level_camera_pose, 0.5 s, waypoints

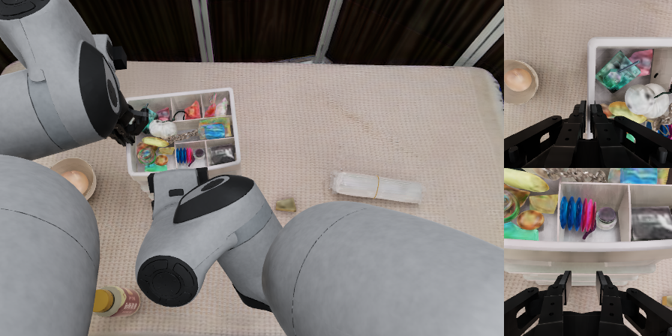R -116 683 219, -7 81 58, 99 0 12, 30. L -236 609 299, 1 100 1, 99 -1 12, 5. Camera 841, 0 93 36, 100 0 0
R471671305493581558599500512030 L441652325501600501599499512005

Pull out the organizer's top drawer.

R469673308493581558599500513030 L441652325500600501599499512000
